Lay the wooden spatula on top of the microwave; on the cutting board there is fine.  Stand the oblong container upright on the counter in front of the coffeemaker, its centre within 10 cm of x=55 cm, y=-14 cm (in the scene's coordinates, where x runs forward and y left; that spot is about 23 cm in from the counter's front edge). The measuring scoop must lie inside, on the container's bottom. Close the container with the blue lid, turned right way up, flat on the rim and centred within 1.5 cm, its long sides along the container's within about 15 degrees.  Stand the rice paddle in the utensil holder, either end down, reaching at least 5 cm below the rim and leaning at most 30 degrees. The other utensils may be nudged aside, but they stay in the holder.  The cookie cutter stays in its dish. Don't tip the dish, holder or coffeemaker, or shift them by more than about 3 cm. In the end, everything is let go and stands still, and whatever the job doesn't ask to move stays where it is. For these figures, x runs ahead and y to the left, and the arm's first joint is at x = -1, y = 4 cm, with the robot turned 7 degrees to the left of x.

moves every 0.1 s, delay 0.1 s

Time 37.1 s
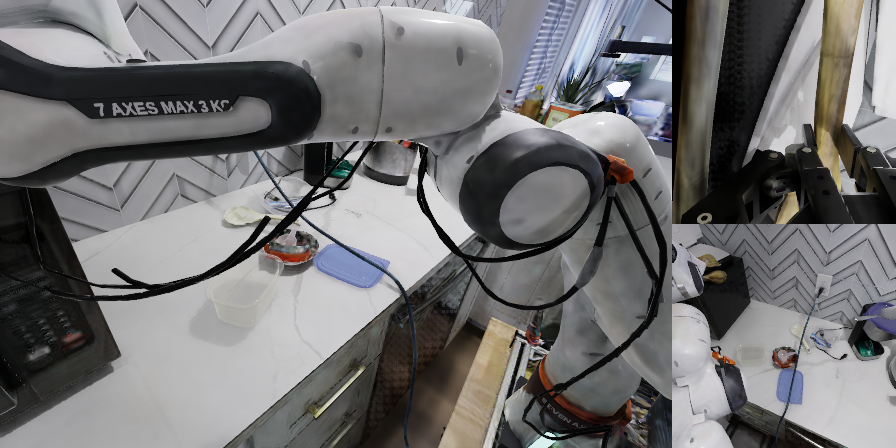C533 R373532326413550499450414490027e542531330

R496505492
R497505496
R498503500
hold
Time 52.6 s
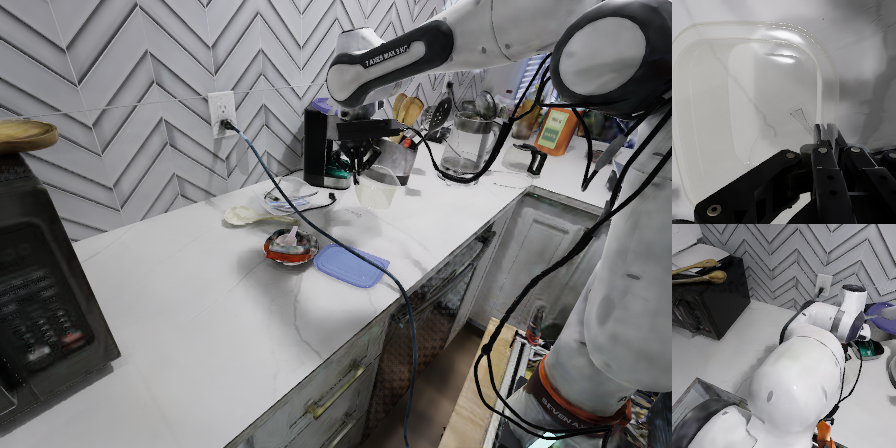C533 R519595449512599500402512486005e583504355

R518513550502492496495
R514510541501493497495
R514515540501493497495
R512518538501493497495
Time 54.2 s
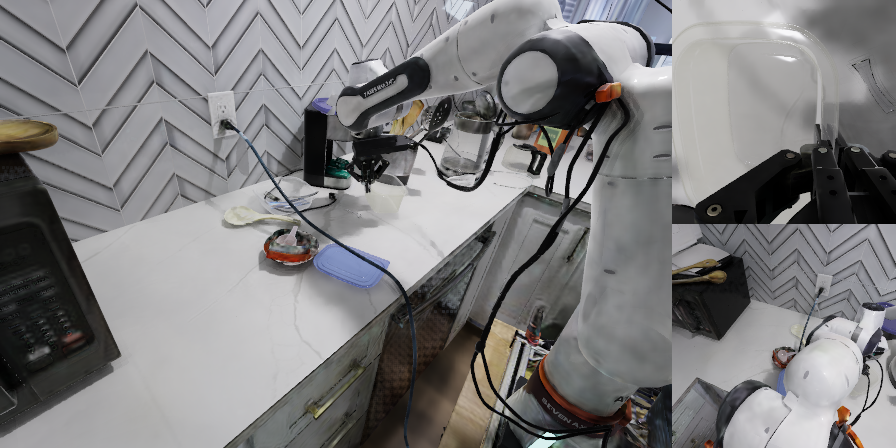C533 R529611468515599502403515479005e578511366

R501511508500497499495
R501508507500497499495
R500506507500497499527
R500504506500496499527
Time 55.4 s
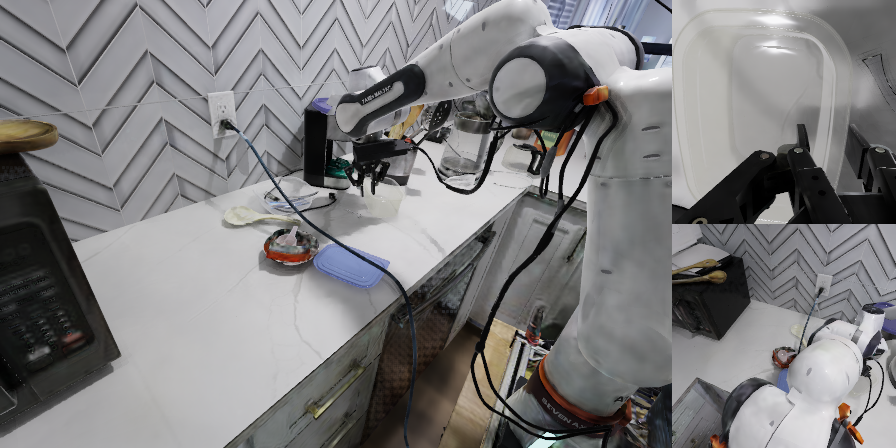C533 R529614470515599503404516476032e576512367

hold
hold
hold
hold
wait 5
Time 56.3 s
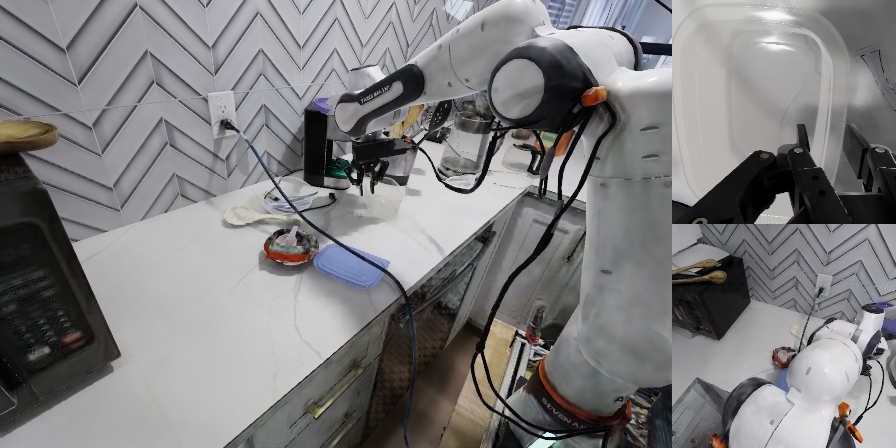C533 R529614470515599503404516476032e576513367

hold
hold
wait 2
R495479499
R491458498
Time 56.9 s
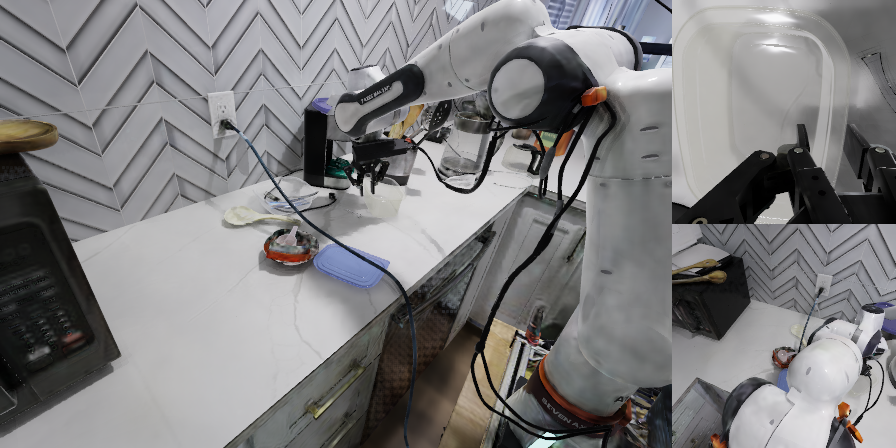C533 R529613470516599503404516476032e576512367

R484453487500499501492
R481456475500497502492
R480465466500495502495
R480477458499494503500
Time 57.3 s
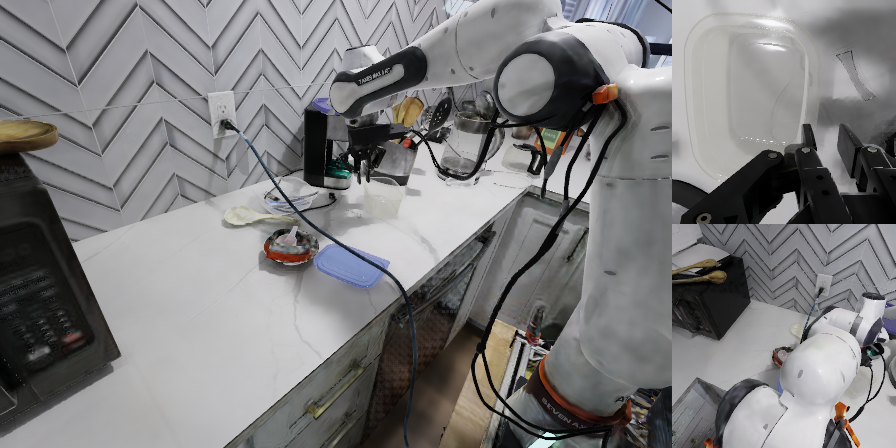C533 R524602467515599503405515474024e577511365

R481486454499494503500
R483492450499494503500
R491496460500495502500
R491495459500495502500
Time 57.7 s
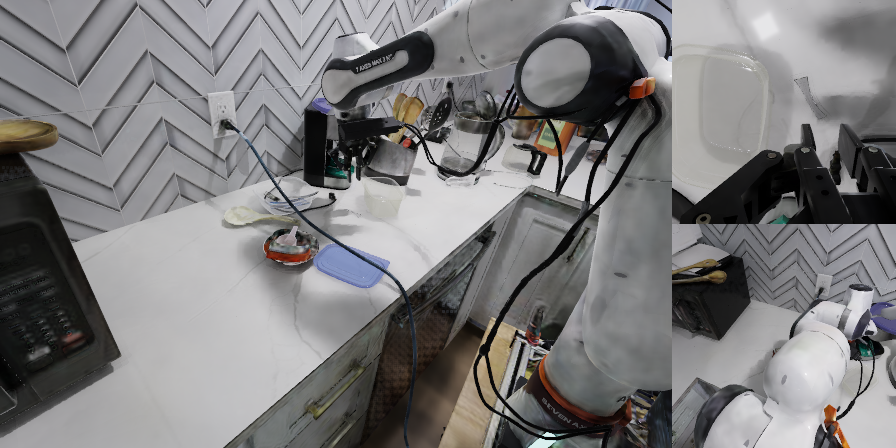C533 R516597456513599502407513466025e579507359

R489495459501495503500
R485494455501494503500
R489495464501496503500
R487496463502496504500
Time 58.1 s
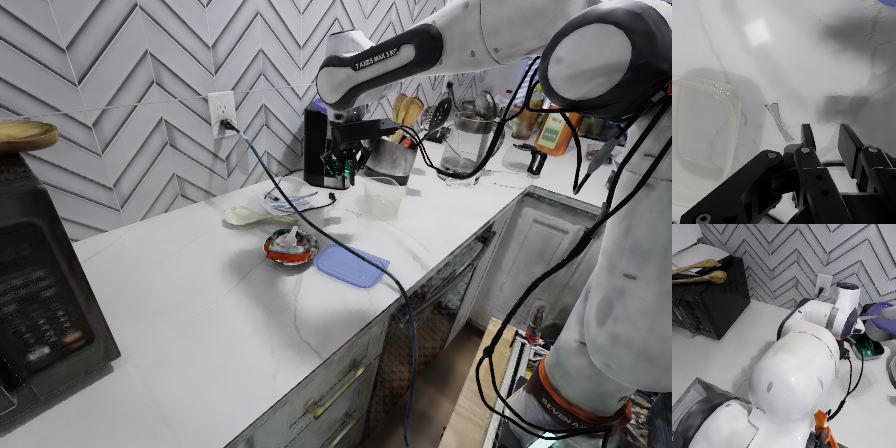C533 R511596445512599500409511460025e581504355

R485497462502495504500
R481498458502495504500
R485498465502496504500
R483499465501496504500
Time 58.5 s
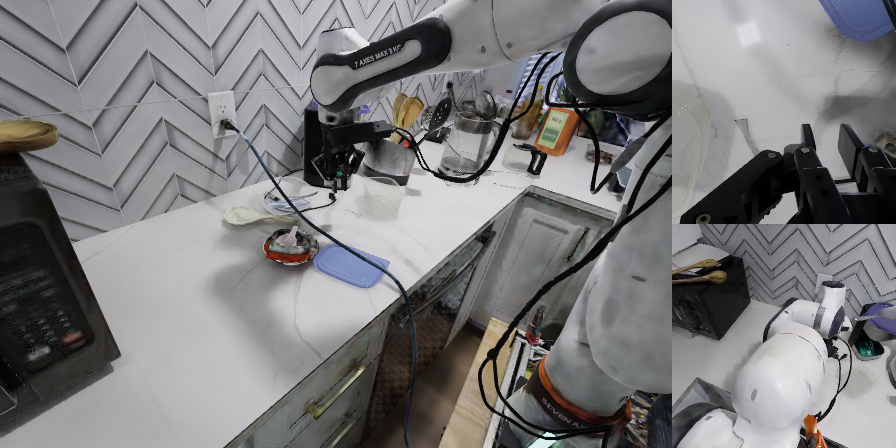C533 R506595434510600500411509454025e583502351

R481501465501496505500
R476503462501495505500
R481503468501496505500
R478504467500496505500
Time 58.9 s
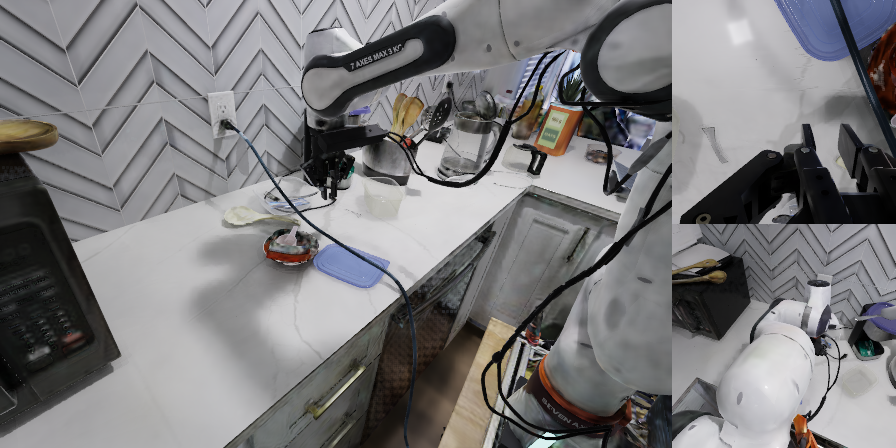C533 R499595425508600500415507448025e584502348

R475506467500496506500
R472507466500496506500
R477506471500497505500
R479506474500498505500
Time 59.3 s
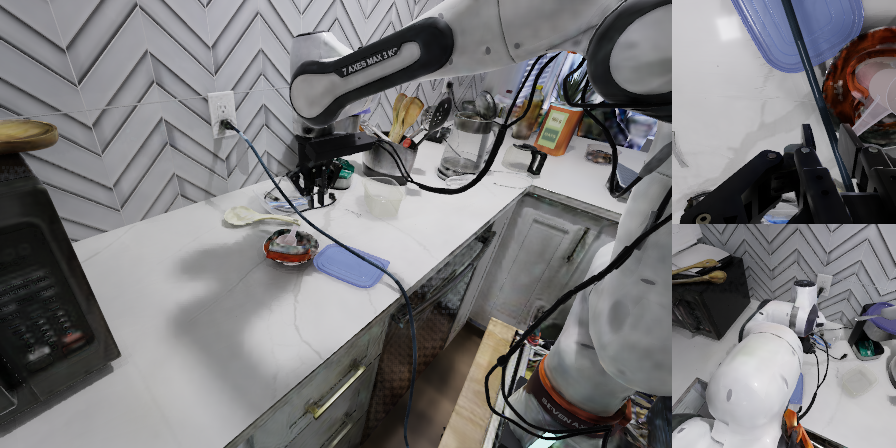C533 R492597416506600500418505443025e583501346

R481506479500498505500
R482507482500499505500
R483507484500499504500
R485507486500500504500
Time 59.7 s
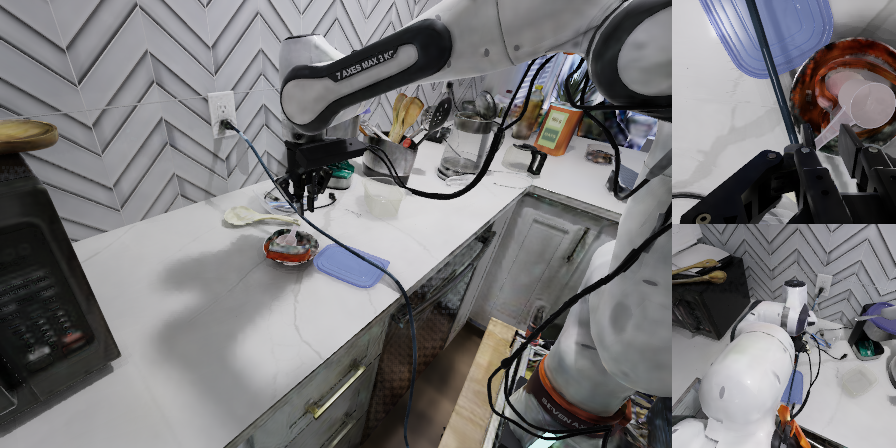C533 R487598410504600500420504439025e582501345

R486507488500500504500
R488507490500500504500
R489506491500501504500
R489506491500501503500
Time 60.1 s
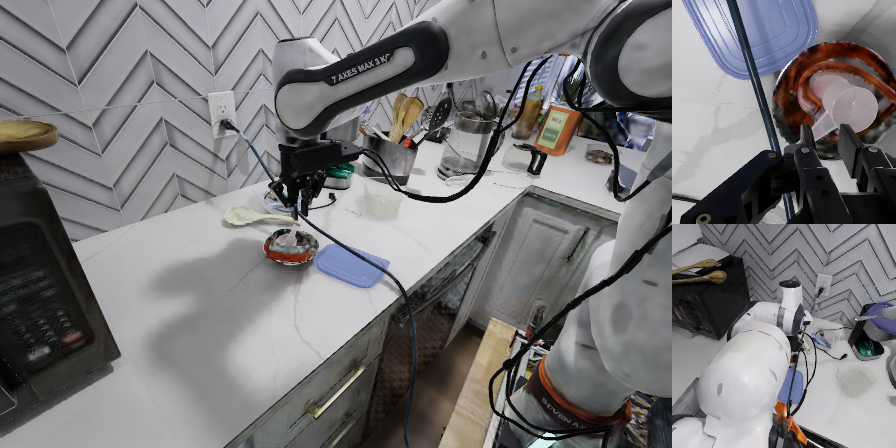C533 R484599408504600500422503438025e581502345

R489506490500501503500
R490505492500501503500
R491504494500501503500
R493503496500502503500
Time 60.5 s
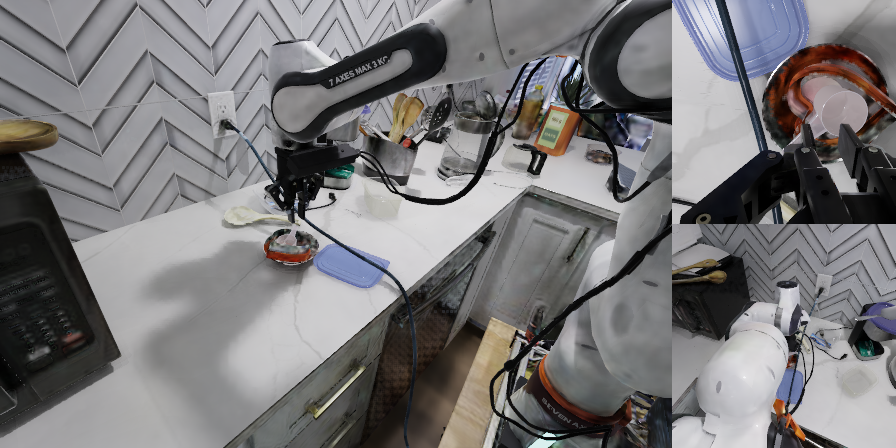C533 R483600406504600500423503437025e581502345

R494503497500502504500
R494503498500502504500
R494503498500502503500
R497503498
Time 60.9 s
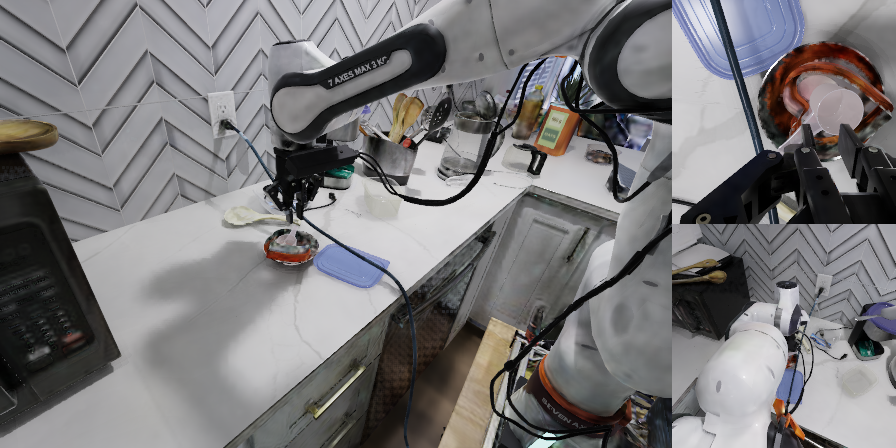C533 R481600405502600500423501437025e580502345

R499502498
hold
hold
hold
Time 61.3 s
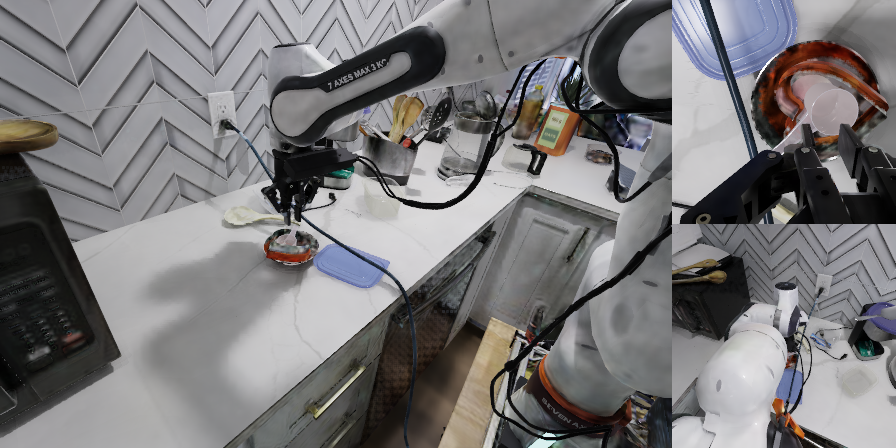C533 R481601404501600500422500438025e580502345

R501498501
R501498500
hold
hold
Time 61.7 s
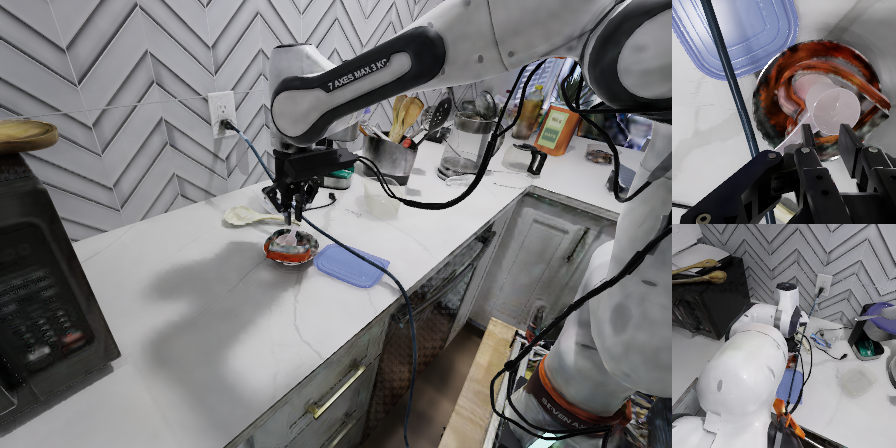C533 R481601405501600500422500438025e580502345

hold
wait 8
R501504499
R501507499
R501509499
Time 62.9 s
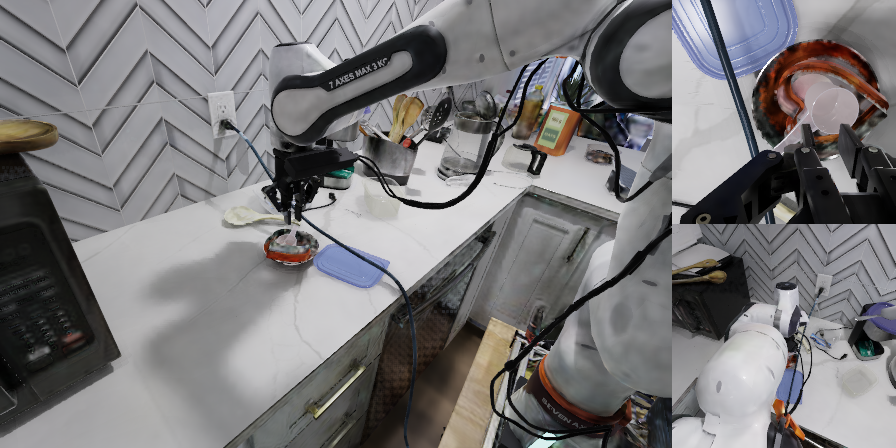C533 R481600405501600500422500438025e581502345

R500511500
R498512501
R497513501
R496513501
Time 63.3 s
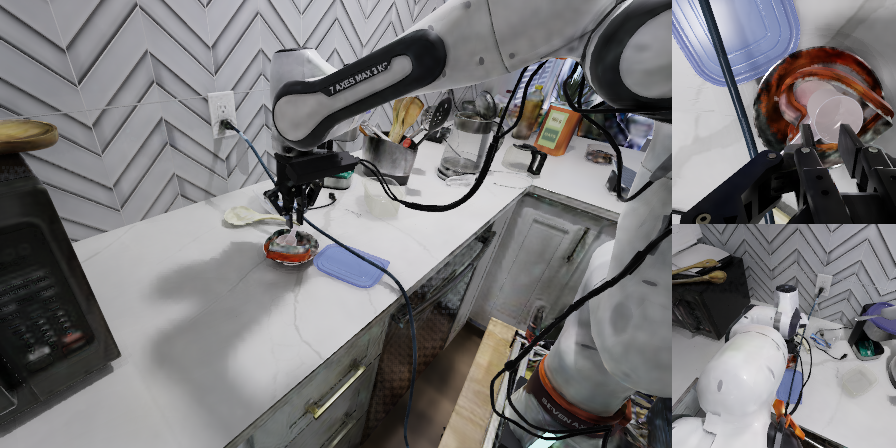C533 R482603404501600499422501438025e581502345

R496514502
R495513502
R495514503
R494514503
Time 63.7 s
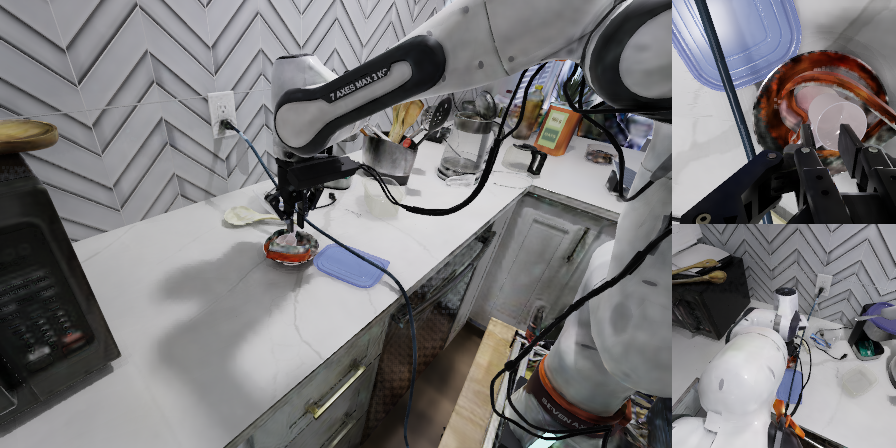C533 R482605404501600499422500438025e580502345

R494515503
R494516503
R494516503
R494514503
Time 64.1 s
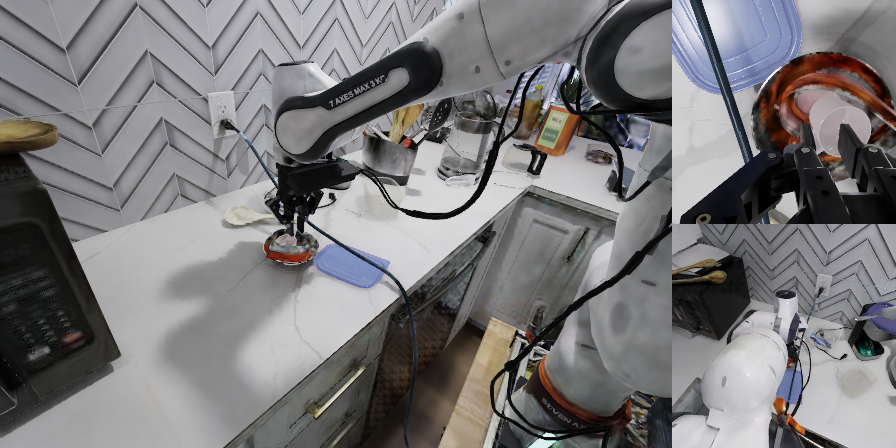C533 R482608404501600499422500438025e580502345

R494513503
R494513503
R494514503
R494515503
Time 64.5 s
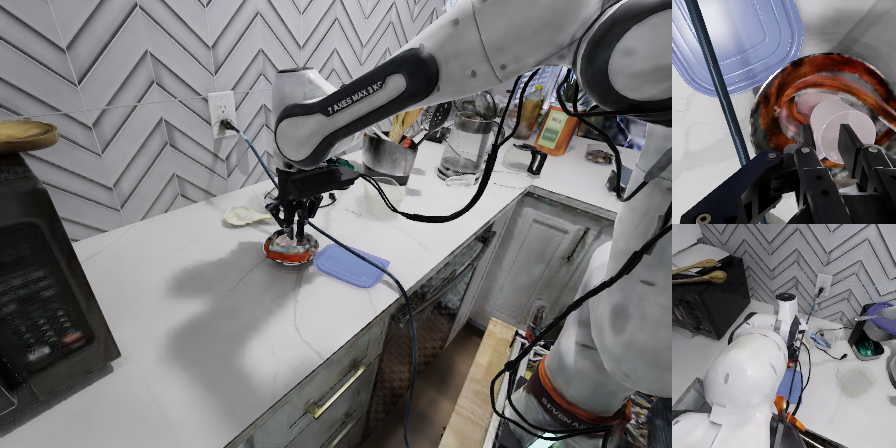C533 R482610404501600499422500438025e579503346

R494515503
R494512503
R495509503
R495507503
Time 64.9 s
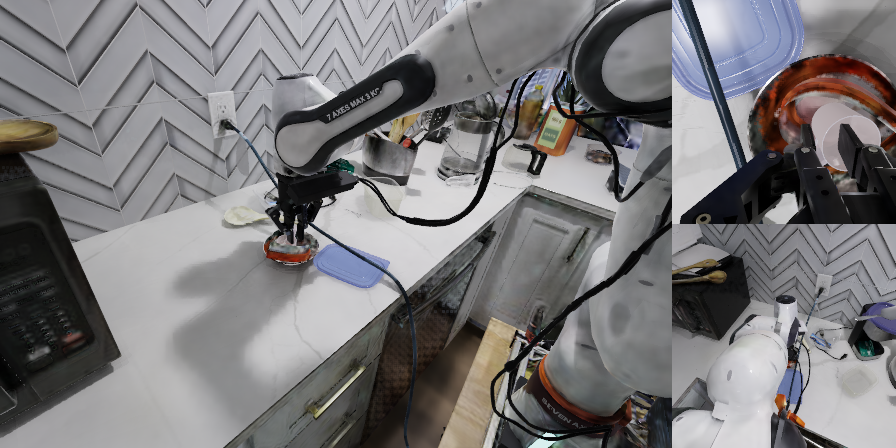C533 R482612404501600499422501438025e578503346

R495506503
R495505503500501501476
R495505503500501501476
R495505502500500501479
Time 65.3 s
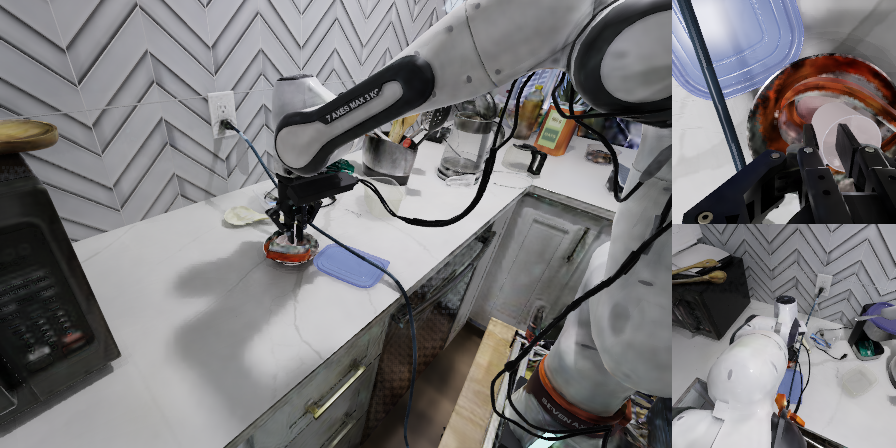C533 R482613404501600499422500438021e578503346

R496504502500500500490
R497503501
R497503501
R497503501
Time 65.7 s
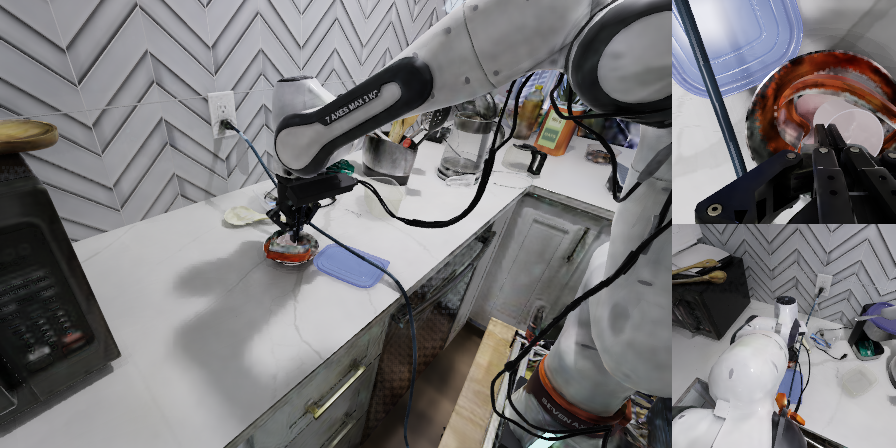C533 R481613404500600499421500438005e578503347

R500500500
R500500500
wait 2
R500488500500496500496
R499476500500492500496
R500463500500489500496
R503453499500487499496
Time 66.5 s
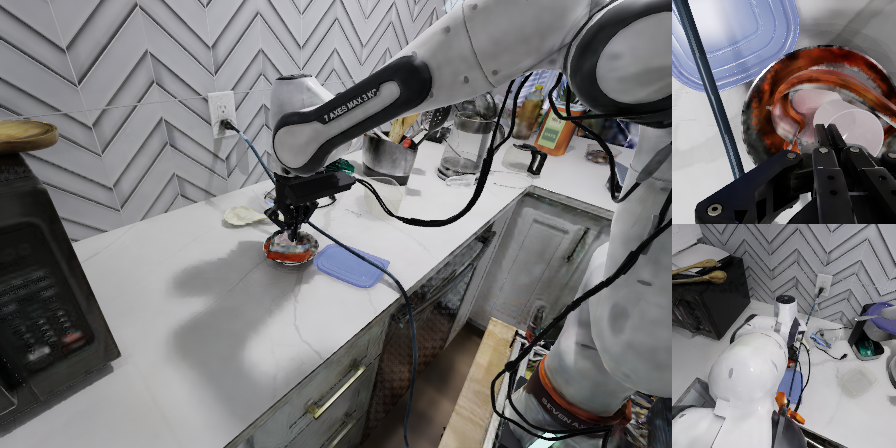C533 R480612404500600500423500436005e578503347

R513440500500489499496
R523431501500492499496
R535441509500494499496
R543454516500496499496
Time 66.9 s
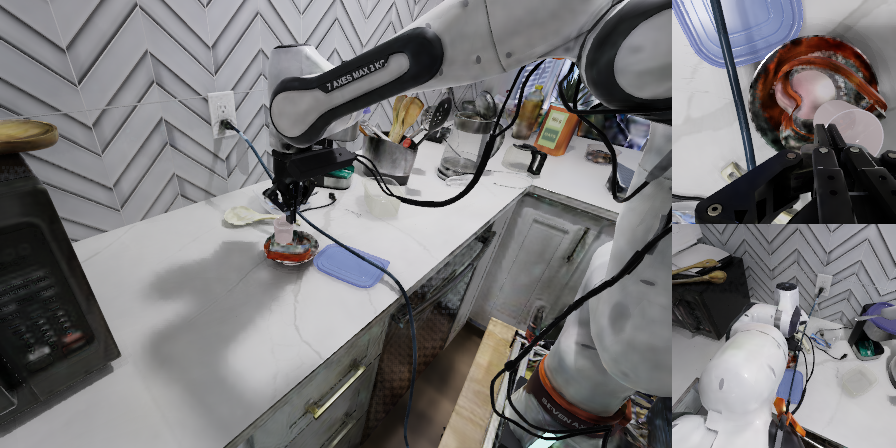C533 R480601405500600500428500431005e580502345

R548469522500496499496
R539482516499497499496
R540488515499497499496
R541489515499497499496
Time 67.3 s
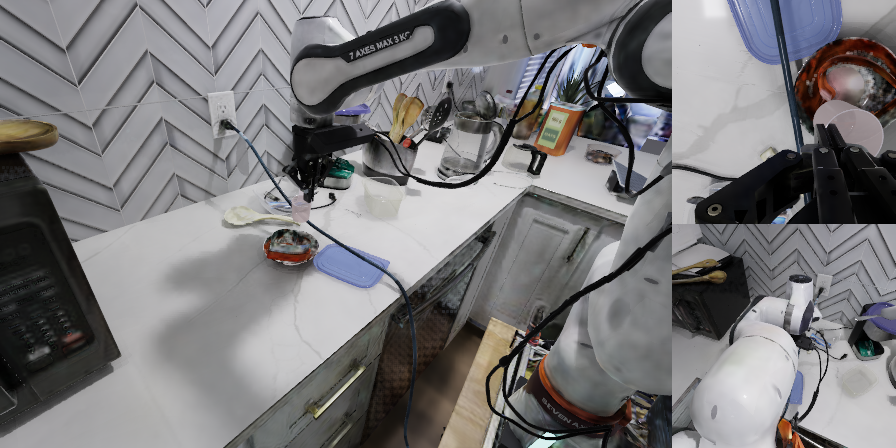C533 R489591413500600500429500430005e586500344

R546488518499497499496
R539487512
R539487514
R540488515
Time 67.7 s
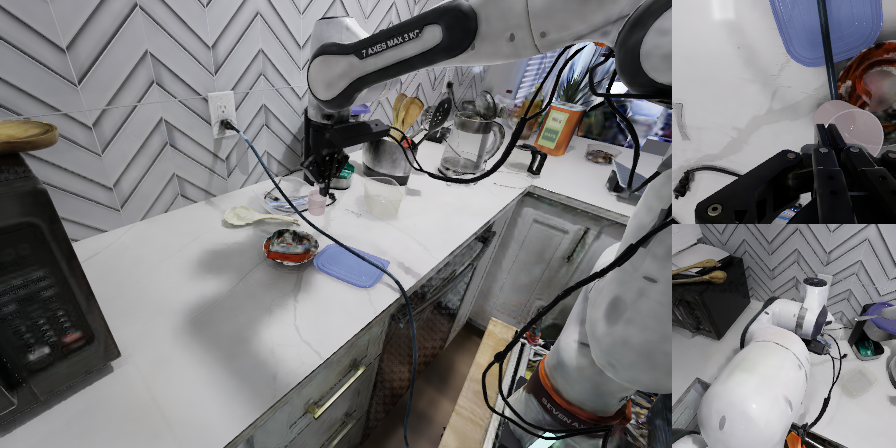C533 R498590421501600500429500430005e589499345

R544489519
R537490513
R537491514
R536492516
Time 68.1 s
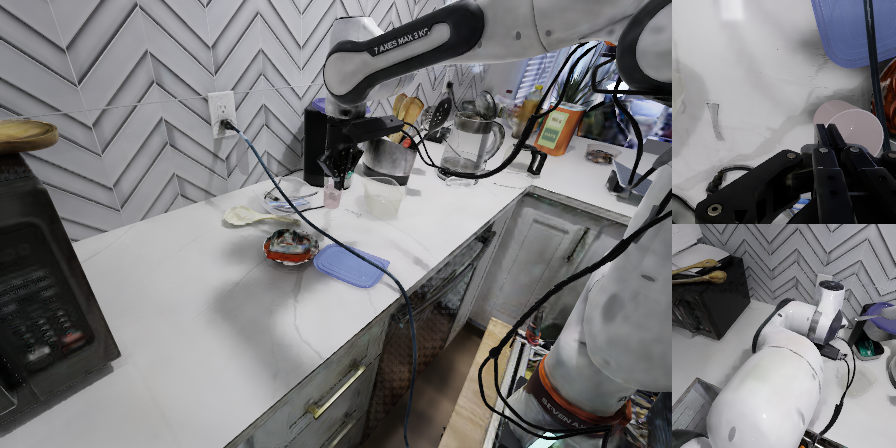C533 R507590429501600500429501430005e591499345

R539492521
R532492515
R532494517499498501496
R531495520
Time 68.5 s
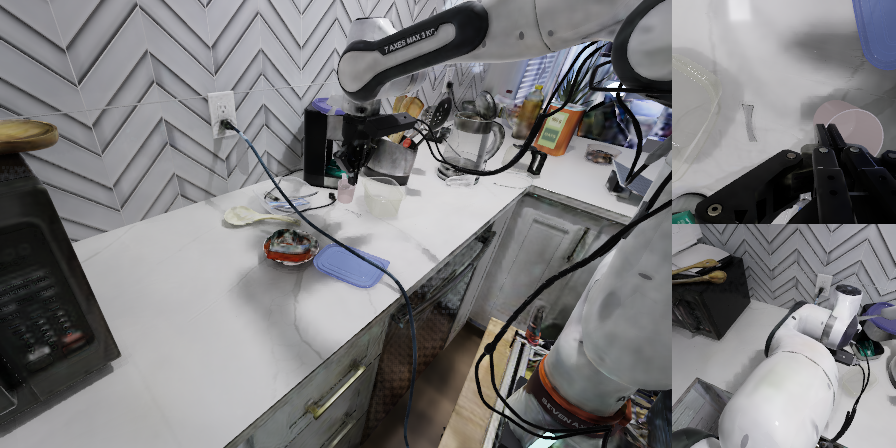C533 R515590437501600500429501430005e592499347

R533497526
R526497520
R525498523
R524497527
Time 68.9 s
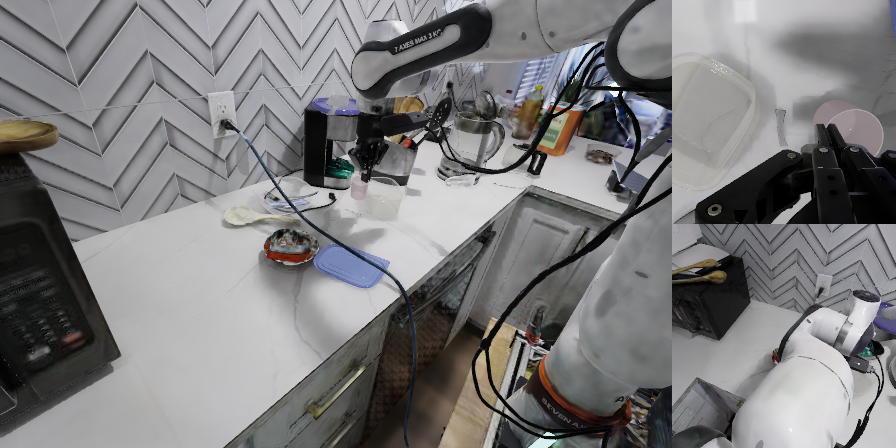C533 R524590444501600500428500430005e593499348

R527497534
R521496527
R521497529
R522497531
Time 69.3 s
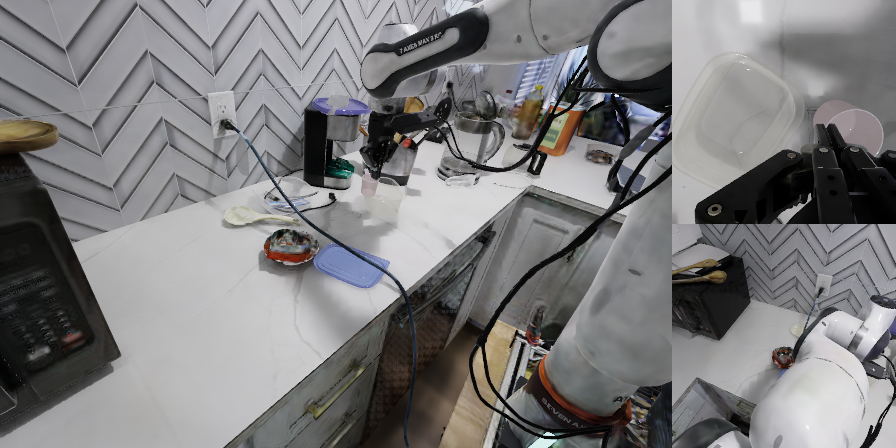C533 R531592452501600499428500430005e592500351

R526497536
R521496528
R521502529500498501496
R521507529
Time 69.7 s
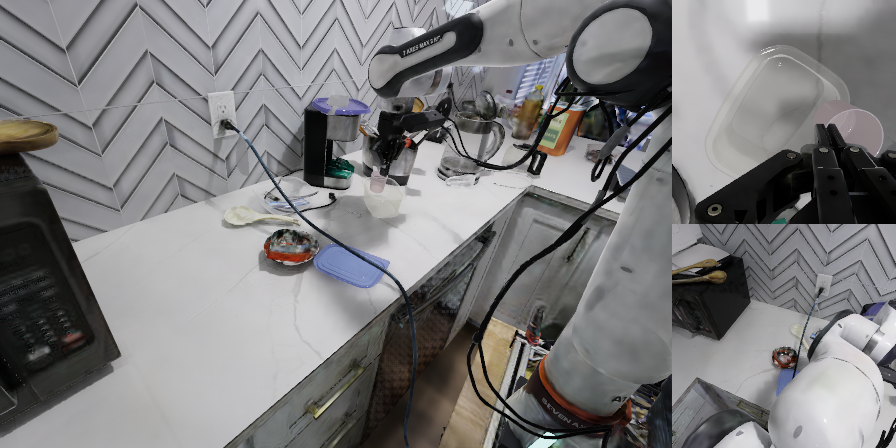C533 R538593461501600499428500430005e591502356

R516506524
R513513519
R508519514
R504523509
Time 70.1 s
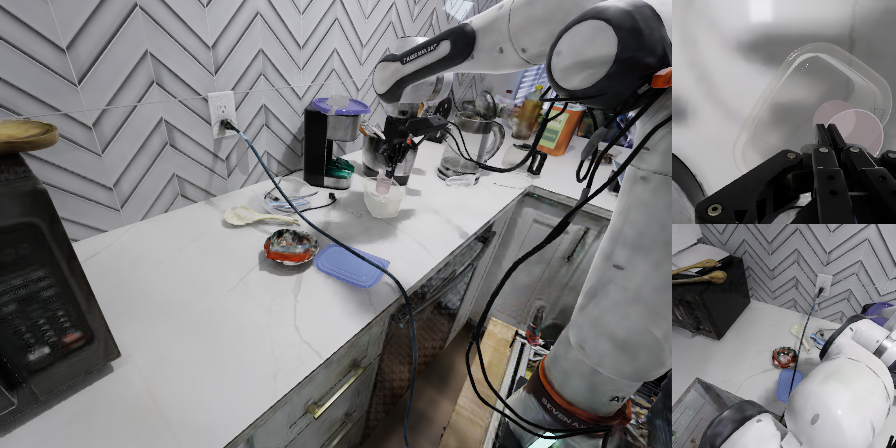C533 R543597467501600499428500431005e590504360

R503523505
R503520502
R503511500
R503507499
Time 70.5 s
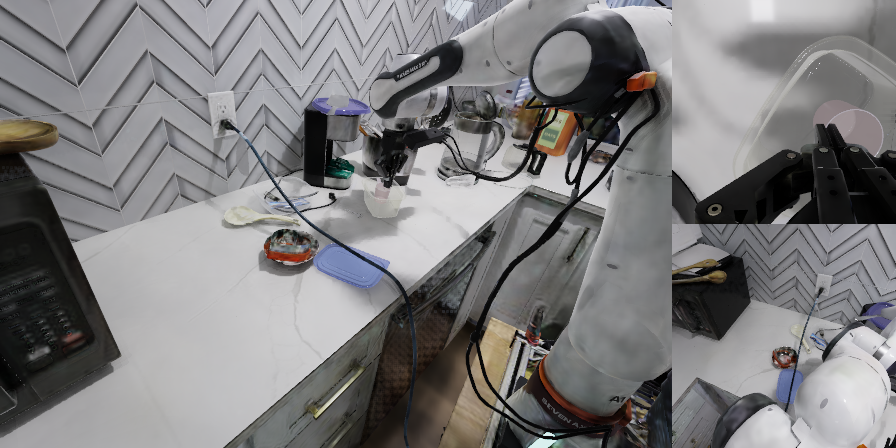C533 R543607469501600499428500431005e587506363

R503504498
R503503498
R503504497
R503504498
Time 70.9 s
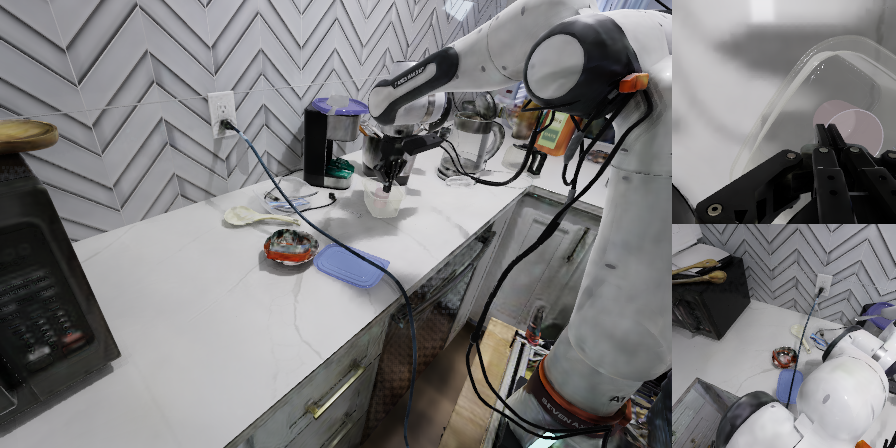C533 R543611469501600499428500431005e586507364

R503504498
R503503498
R503501498
R503498497
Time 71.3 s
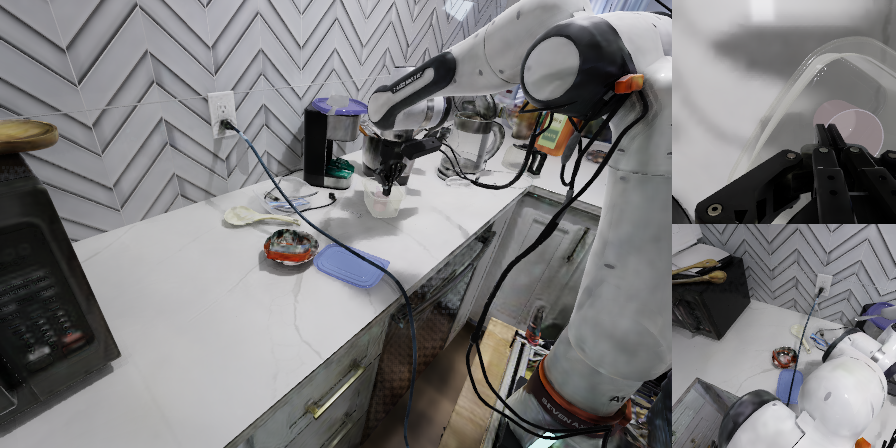C533 R543613470501600499428500431005e586507365

R503498497
R503498497501498501516
R503498497501498501516
R503498497501498501514
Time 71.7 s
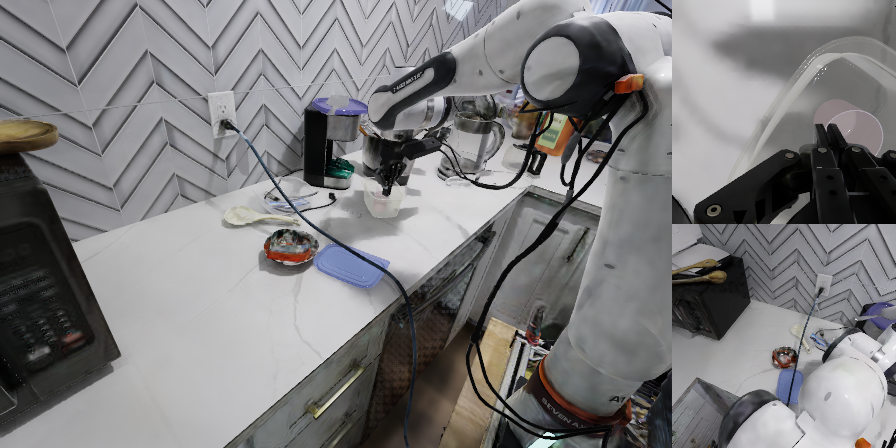C533 R543613470501600499428500431011e586507365

R502496497
R502494497
R502493497
R502494497
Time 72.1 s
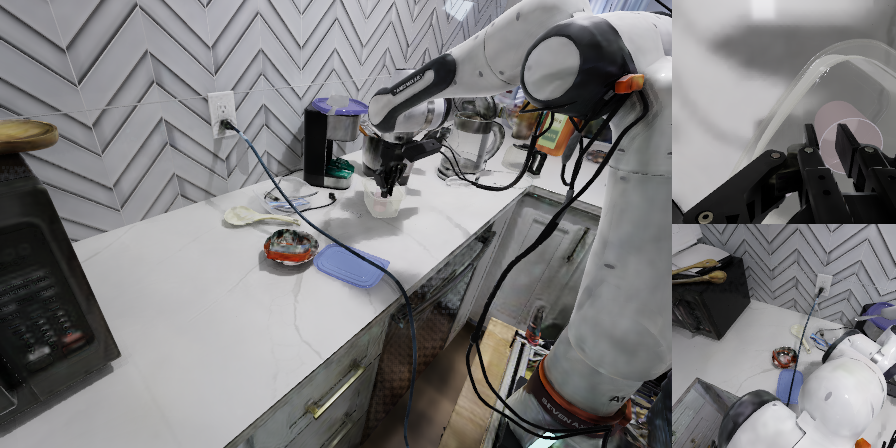C533 R543614470501600499429500430021e586507365

R501495497
R500498498
hold
hold
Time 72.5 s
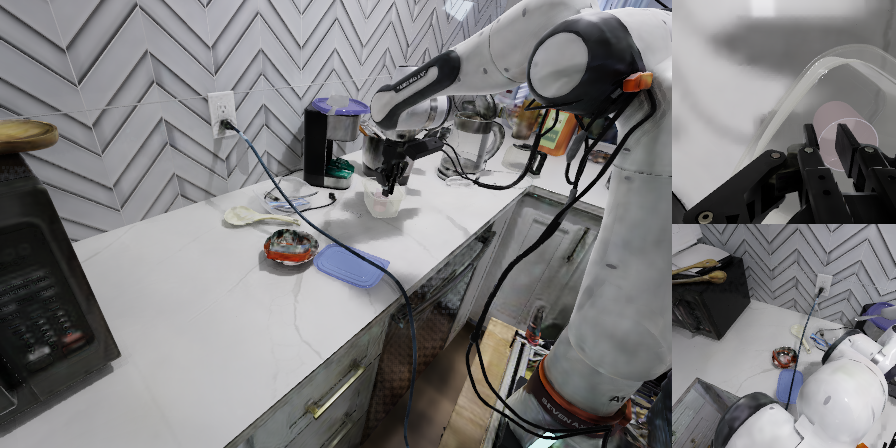C533 R544612469500600500429500429021e587506364

hold
hold
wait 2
R495478498500498501513
R491455495500496502513
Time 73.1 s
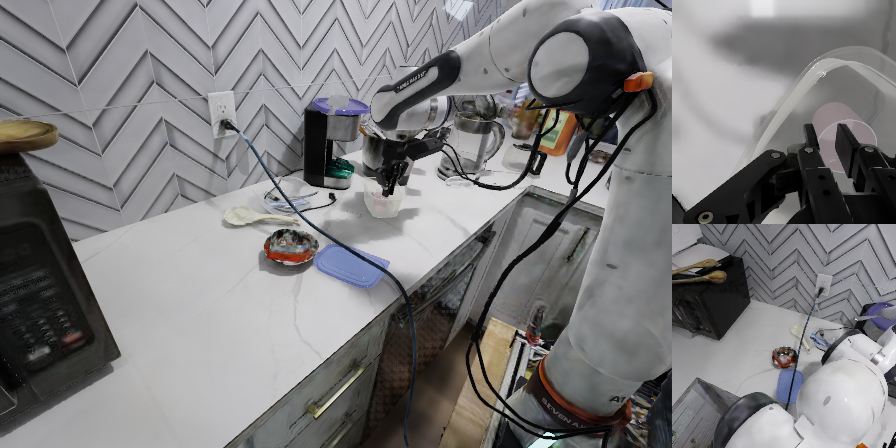C533 R544613469500600500429500429022e587506363

R480453487501492506510
R471459479502488509500
R470474476502487509500
R468487471502486509500
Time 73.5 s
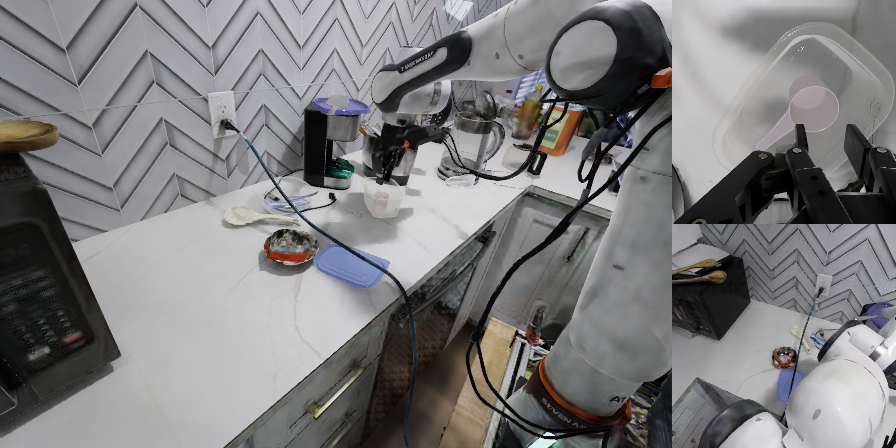C533 R537601466493600502435497424034e589503359

R466494471503485511500
R470496475503486510500
R469498475504485511500
R467498476504484511500
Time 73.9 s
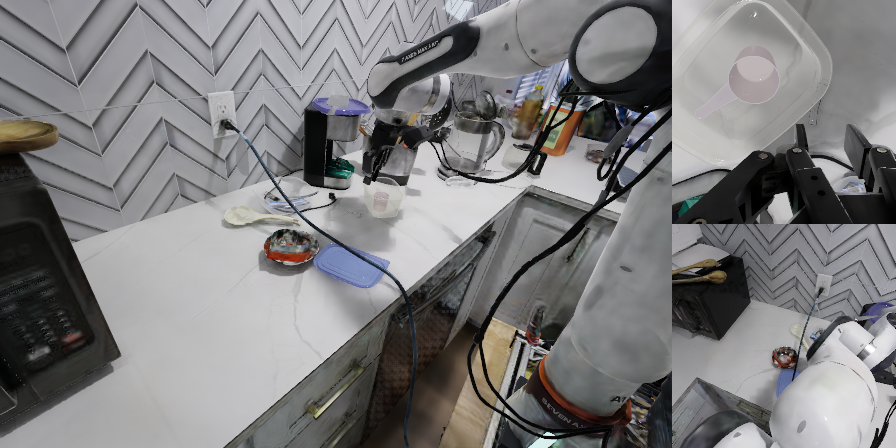C533 R527598458482598502448492415034e591501354

R471498479504486510500
R468501480504486510500
R465504481505485512500
R469505484504487510500
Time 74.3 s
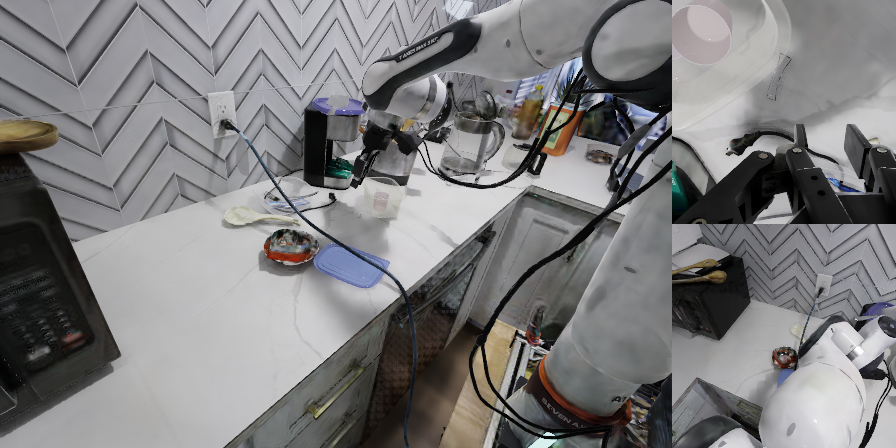C533 R516599452471596501463490408034e592500352

R467509485504486510500
R465511487505485511500
R467511490504486510500
R464516492504486510500
